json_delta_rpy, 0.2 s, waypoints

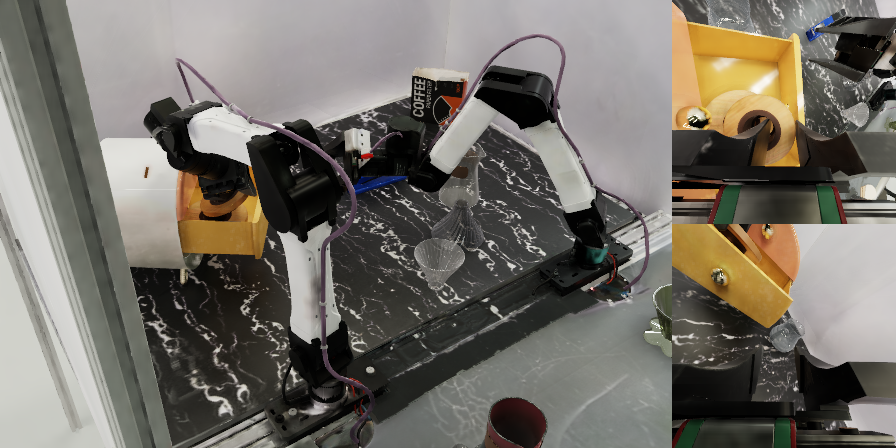R 417 77 140, 44 89 5, 68 -37 63, 50. L 367 257 189, 39 -66 -64, -60 -71 37, 36. Camera -616 690 938, 66 -43 -62, -54 -84 0

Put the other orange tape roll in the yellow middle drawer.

{"right": {"position": {"x": -0.5, "y": 0.6, "z": -0.3}, "rotation": {"roll": -0.5, "pitch": -0.6, "yaw": -0.4}}, "left": {"position": {"x": 7.3, "y": 19.6, "z": -24.5}, "rotation": {"roll": 13.2, "pitch": -6.6, "yaw": 0.2}, "grip": 0.00}}
